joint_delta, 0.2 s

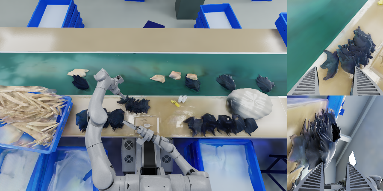R joints -92 -19 -34 -95 -103 19 -28, 420 189 124, 48 87 12, -34 5 94, 55. L joints -12 25 119 -37 -55 42 -70, 654 229 148, 5 -28 -96, -78 -61 13, 89. Camera 53 55 1360, 44 -1 -90, -1 -100 1

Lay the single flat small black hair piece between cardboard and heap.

R442458527443527505505501 L511483521501542419487501
